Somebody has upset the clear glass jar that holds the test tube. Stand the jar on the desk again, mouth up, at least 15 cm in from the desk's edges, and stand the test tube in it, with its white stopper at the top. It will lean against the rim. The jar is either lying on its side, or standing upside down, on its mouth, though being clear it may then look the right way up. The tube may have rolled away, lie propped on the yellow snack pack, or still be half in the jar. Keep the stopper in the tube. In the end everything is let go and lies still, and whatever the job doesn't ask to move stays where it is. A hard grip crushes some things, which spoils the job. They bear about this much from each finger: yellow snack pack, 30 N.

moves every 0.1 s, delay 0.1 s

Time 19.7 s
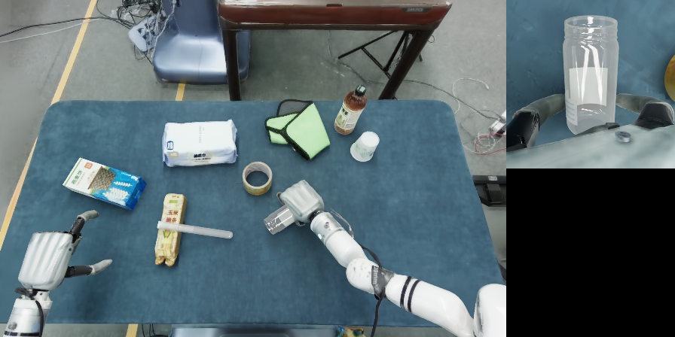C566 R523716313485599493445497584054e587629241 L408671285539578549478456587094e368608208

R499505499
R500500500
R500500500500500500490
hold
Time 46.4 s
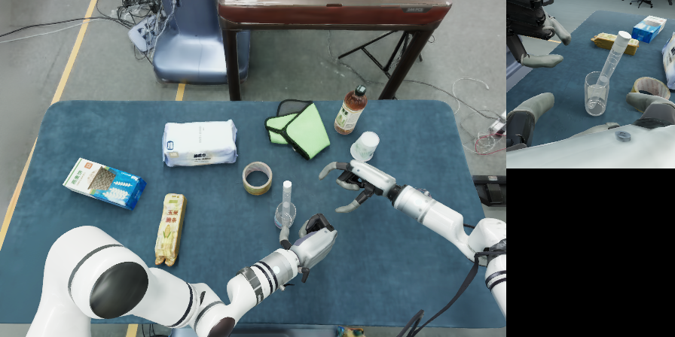C566 R544679314414539468465500594081e599623231 L523677293481568571597502524044e457584259

hold
hold
hold
hold
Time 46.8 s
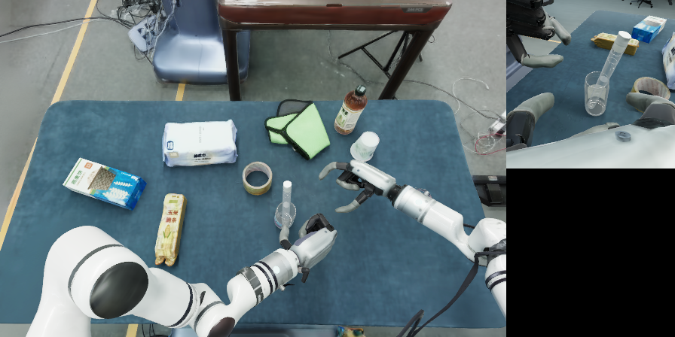C566 R544679314414539468465500594081e599623231 L523677293481568571597502524044e457584259

hold
hold
hold
hold
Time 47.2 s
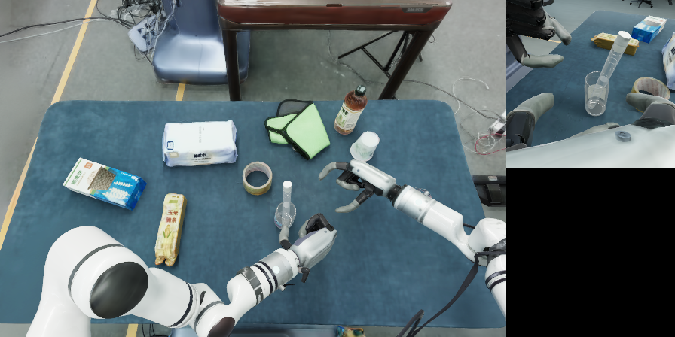C566 R544679314414539468465500594081e599623231 L523677293481568571597502524044e457584259

hold
hold
